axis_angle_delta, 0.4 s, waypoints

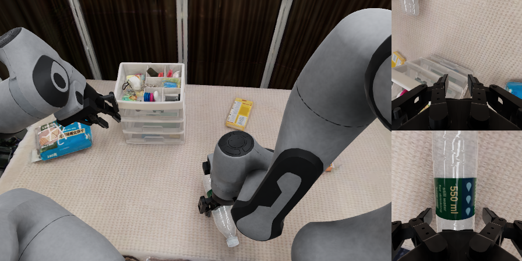R 219 -40 31, 0 0 -100, 32 -95 0, 85. L 393 304 199, 21 -33 -92, -30 87 -38, 34. Camera -110 19 793, 63 4 -77, 7 -100 0

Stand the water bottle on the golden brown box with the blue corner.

right position: 0.1 0.2 0.0; rotation: 0.85 -0.49 0.18 0.3; gripper: 8.5
left position: -0.3 0.0 -0.1; rotation: 0.34 0.89 -0.32 0.5
